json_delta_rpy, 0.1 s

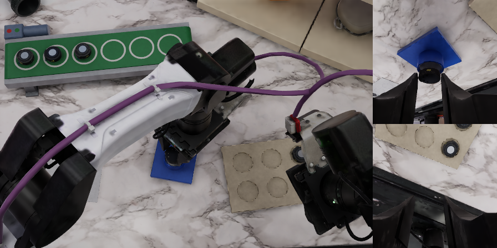R 171 -196 117, 28 17 -95, 52 -86 0, 43. L 274 32 51, -1 1 -100, -69 -72 0, 30. Camera 23 18 853, 35 0 -94, 3 -100 1

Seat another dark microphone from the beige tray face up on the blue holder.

{"right": {"grip": 0.51}, "left": {"grip": 0.00}}
